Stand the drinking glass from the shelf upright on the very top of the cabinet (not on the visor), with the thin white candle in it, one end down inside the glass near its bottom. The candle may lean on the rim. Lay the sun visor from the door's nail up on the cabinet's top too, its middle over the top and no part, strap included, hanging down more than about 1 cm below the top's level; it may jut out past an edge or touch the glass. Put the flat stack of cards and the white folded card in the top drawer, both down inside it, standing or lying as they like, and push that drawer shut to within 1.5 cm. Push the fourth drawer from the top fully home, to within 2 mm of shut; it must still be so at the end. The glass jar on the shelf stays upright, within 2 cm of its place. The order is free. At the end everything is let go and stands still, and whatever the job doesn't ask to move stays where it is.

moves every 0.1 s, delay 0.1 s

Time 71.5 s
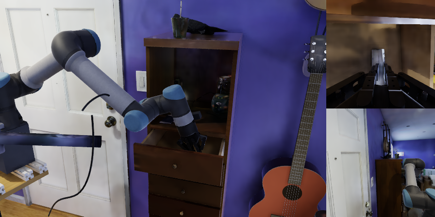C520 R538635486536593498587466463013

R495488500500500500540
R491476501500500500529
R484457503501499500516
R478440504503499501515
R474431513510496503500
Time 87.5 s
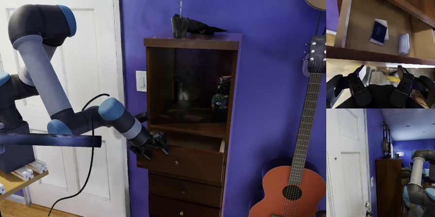C520 R499628478554578532584453474070

R518501571
R517501569
R516501565
R513501554
R510501543
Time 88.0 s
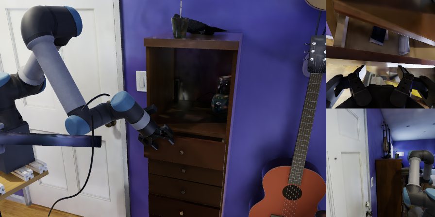C520 R505628498554578532584453474070

R507501533
R506500527
R504500519
R502500513
R501500508
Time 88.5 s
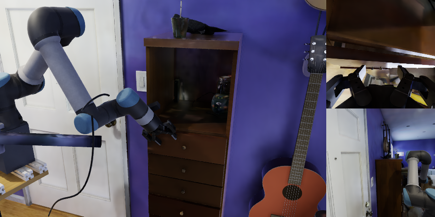C520 R508628507554578532584453474070

R500501505
R500501503
R500501502
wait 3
R497505490
R494511479
R491520470
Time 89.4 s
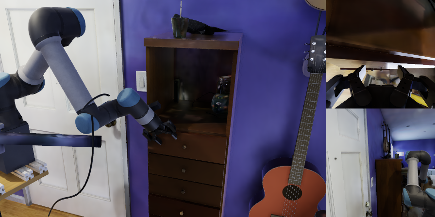C520 R508628508553578532584453474070

R489526462501499501500
R490537466502499501500
R491544472503499502500
R494561481505499503500
R496575488507498504500
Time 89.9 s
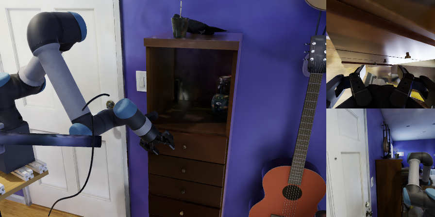C520 R505637499552578534585454474070

R498592492508498505500
R499605495509497506500
R499614496510497507500
R499619497511497507500
R498621497511497507500
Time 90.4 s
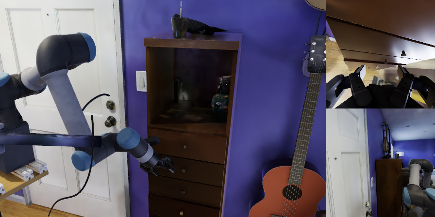C520 R504662497548578541588461472070

R498621498511497507500
R498613498510497506500
R498605498510497506500
R500590503508498505500
R501577508506498504500
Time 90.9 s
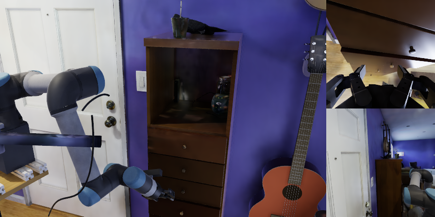C520 R504700497540575552591471471070

R503562514504499502500
R505550520
R505534521
R506522521
R505512519
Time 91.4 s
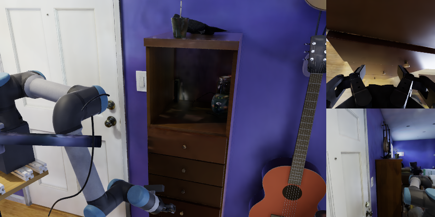C520 R505719502538574555592474471070

R505506517
R505502516
R505501515
R505500514
R505499514
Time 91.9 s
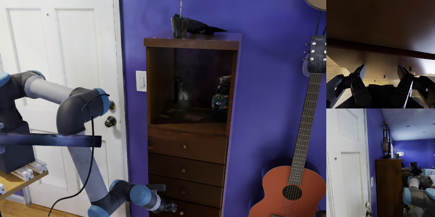C520 R507721507538574556592474471070

R504499511
R503499507
R502499505
R503498505
R503498505
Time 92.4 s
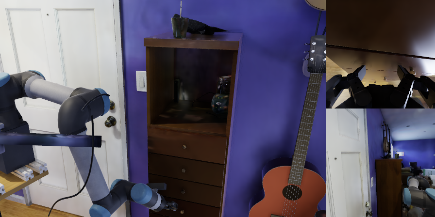C520 R507722509538574555592475471070

R503498505
R502497504
R502497504
R502497504
R497494493500499500515
R492491481500499500515
R486487465500499500515
R481483450500500499515
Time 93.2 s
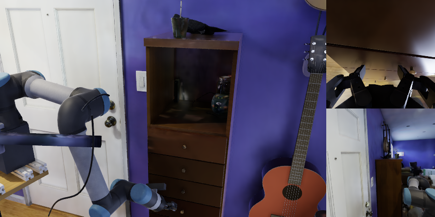C520 R507722509537574555592475471070

R481482447
R482482448
R487485461
R492488473
R497491484
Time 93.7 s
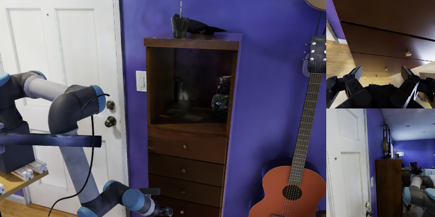C520 R501718496537574555592475471085

R499493490
R501494494
R502495495
R502496497
R501498499
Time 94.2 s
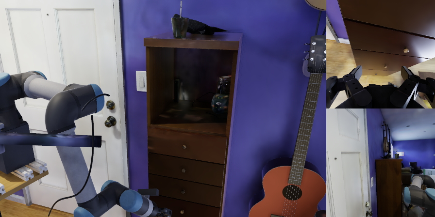C520 R499716492538574555592474471085

hold
hold
hold
hold
hold
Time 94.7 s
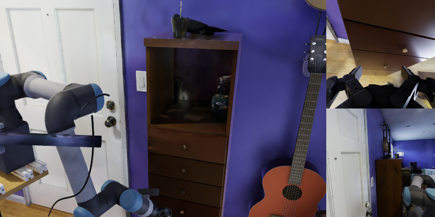C520 R500716492538574555592474471085

hold
hold
hold
hold
hold
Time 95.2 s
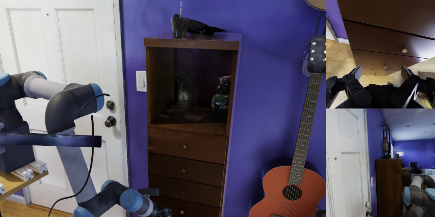C520 R500716492538574555592474471085

hold
hold
hold
hold
hold
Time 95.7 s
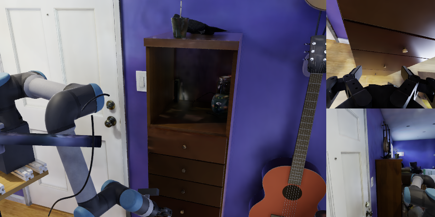C520 R500716492538574555592474471085

done
